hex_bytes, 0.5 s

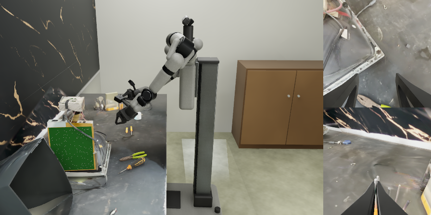R -287 711 2158, -87 14 -48, -48 1 88, 2. L -223 639 1538, -62 70 36, 50 0 87, 49. Base. Camera 842, 0 34 94, 100 0 0

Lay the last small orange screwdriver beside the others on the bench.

A177AE77A8227CA7F1FFF80080080080080080072E800800800
